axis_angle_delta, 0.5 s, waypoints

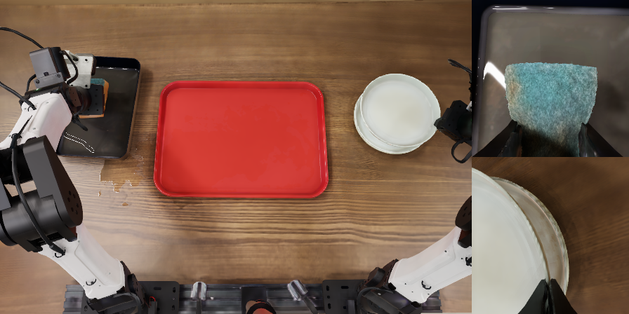R 373 -434 73, 42 17 -89, -39 -85 -35, 3. L 451 368 65, 49 4 -87, -1 -100 -5, 38. Camera 24 26 907, 31 0 -95, -1 -100 -1

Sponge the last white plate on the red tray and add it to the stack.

right position: 0.0 0.0 -2.6; rotation: 0.20 0.74 0.64 1.2; gripper: 0.0
left position: -1.0 -0.8 -4.0; rotation: -0.45 0.74 -0.49 3.8; gripper: 0.0
